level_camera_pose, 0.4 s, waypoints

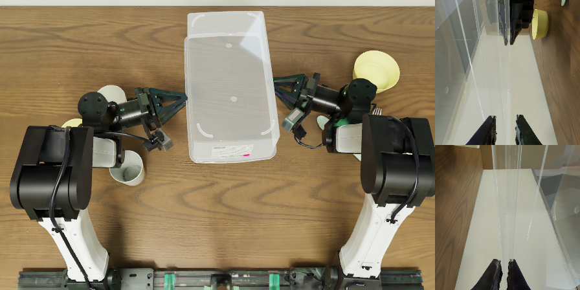R 130 733 394, -94 -2 34, 3 -100 2, 7. L -72 729 354, 95 -1 30, 2 100 0, 16. Camera 889, 1 95 32, 100 -1 0
R532683349406498534503400502007 L482682338595499530502600500016

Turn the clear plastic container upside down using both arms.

R532682348405498532503400502001 L482682341593498537504600498030
